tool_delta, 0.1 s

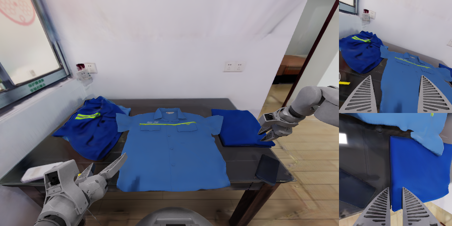R 494 503 547, 2 91 41, 4 -41 91, 30. L -224 421 328, 3 37 93, 95 -31 10, 119. Base. Camera 617, 0 54 84, 100 0 0

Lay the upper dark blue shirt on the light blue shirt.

R505495512502501501499 L500500500500500500500 B500500500
